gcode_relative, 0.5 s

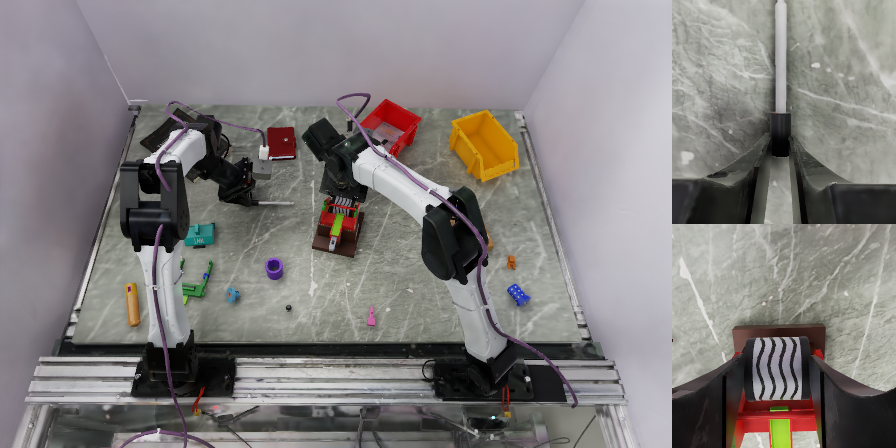R 409 -23 91, 50 -14 -85, -25 -97 0, 53. L 430 215 25, 1 -64 -77, -100 -1 0, 15. Camera -200 28 953, 52 -3 -85, 0 -100 3

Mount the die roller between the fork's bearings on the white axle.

T1 G91 G1 X0.0 Y0.0 Z0.0 A0.0 B0.0 C0.0 S11.8
T2 G91 G1 X-1.1 Y-6.6 Z28.9 A-1.9 B-10.9 C-2.8 S0.0
